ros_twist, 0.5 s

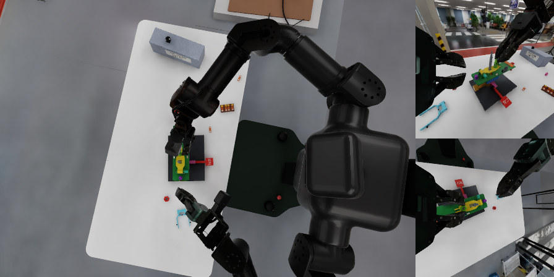R 487 29 163, 7 50 -87, 99 -14 0, 19. L 449 183 168, 66 -39 -65, -63 18 -75, 17. Camera 368 57 1193, 2 -11 -99, -98 -22 1

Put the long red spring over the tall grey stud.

right_twist: {linear: {x: -0.001, y: -0.017, z: 0.024}, angular: {x: 0.00, y: 0.00, z: 0.00}}
right_gripper: {position: 0.034}
left_twist: {linear: {x: 0.000, y: 0.000, z: 0.000}, angular: {x: 0.00, y: 0.00, z: 0.00}}
left_gripper: {position: 0.017}
